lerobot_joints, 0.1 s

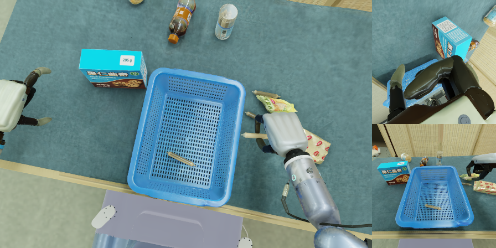R joints 42 -67 16 -119 -29 54 -55, 386 -164 128, -16 55 -82, 95 31 2, 10, tips -25 103 103, -47 115 130, -43 83 84, -52 90 63, -65 85 49. L joints -8 -71 -4 -94 87 83 10, 360 367 181, 46 -52 -72, 86 4 52, 106, tips 14 67 141, 28 160 148, 27 82 90, 50 87 92, 55 81 62. Camera 223 10 805, 22 2 -97, 21 -98 3
{"right_j1.pos": 41.9, "right_j2.pos": -67.3, "right_j3.pos": 16.4, "right_j4.pos": -118.9, "right_j5.pos": -29.3, "right_j6.pos": 53.5, "right_j7.pos": -55.3, "right_grip.pos": 10, "right_thumb_x.pos": -24.9, "right_thumb_y.pos": 103.1, "right_thumb_z.pos": 102.9, "right_index_x.pos": -46.7, "right_index_y.pos": 114.5, "right_index_z.pos": 130.3, "right_middle_x.pos": -43.1, "right_middle_y.pos": 83.3, "right_middle_z.pos": 83.8, "right_ring_x.pos": -52.4, "right_ring_y.pos": 89.7, "right_ring_z.pos": 63.4, "right_little_x.pos": -64.8, "right_little_y.pos": 85.2, "right_little_z.pos": 49.4, "left_j1.pos": -8.3, "left_j2.pos": -70.7, "left_j3.pos": -3.9, "left_j4.pos": -93.8, "left_j5.pos": 86.5, "left_j6.pos": 82.6, "left_j7.pos": 9.7, "left_grip.pos": 100, "left_thumb_x.pos": 14.1, "left_thumb_y.pos": 66.6, "left_thumb_z.pos": 140.7, "left_index_x.pos": 28.4, "left_index_y.pos": 160.1, "left_index_z.pos": 148.0, "left_middle_x.pos": 27.3, "left_middle_y.pos": 81.5, "left_middle_z.pos": 90.2, "left_ring_x.pos": 49.9, "left_ring_y.pos": 86.7, "left_ring_z.pos": 91.7, "left_little_x.pos": 54.7, "left_little_y.pos": 80.6, "left_little_z.pos": 62.3}

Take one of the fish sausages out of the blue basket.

{"right_j1.pos": 37.9, "right_j2.pos": -69.4, "right_j3.pos": 15.3, "right_j4.pos": -116.4, "right_j5.pos": -32.2, "right_j6.pos": 54.9, "right_j7.pos": -54.4, "right_grip.pos": 0, "right_thumb_x.pos": -25.3, "right_thumb_y.pos": 102.8, "right_thumb_z.pos": 103.6, "right_index_x.pos": -46.7, "right_index_y.pos": 114.6, "right_index_z.pos": 130.3, "right_middle_x.pos": -43.1, "right_middle_y.pos": 83.3, "right_middle_z.pos": 83.8, "right_ring_x.pos": -52.4, "right_ring_y.pos": 89.7, "right_ring_z.pos": 63.4, "right_little_x.pos": -64.8, "right_little_y.pos": 85.2, "right_little_z.pos": 49.4, "left_j1.pos": -8.3, "left_j2.pos": -70.7, "left_j3.pos": -3.9, "left_j4.pos": -93.8, "left_j5.pos": 86.5, "left_j6.pos": 82.6, "left_j7.pos": 9.7, "left_grip.pos": 100, "left_thumb_x.pos": 14.1, "left_thumb_y.pos": 66.6, "left_thumb_z.pos": 140.7, "left_index_x.pos": 28.4, "left_index_y.pos": 160.1, "left_index_z.pos": 148.0, "left_middle_x.pos": 27.3, "left_middle_y.pos": 81.5, "left_middle_z.pos": 90.2, "left_ring_x.pos": 49.9, "left_ring_y.pos": 86.8, "left_ring_z.pos": 91.7, "left_little_x.pos": 54.7, "left_little_y.pos": 80.6, "left_little_z.pos": 62.3}
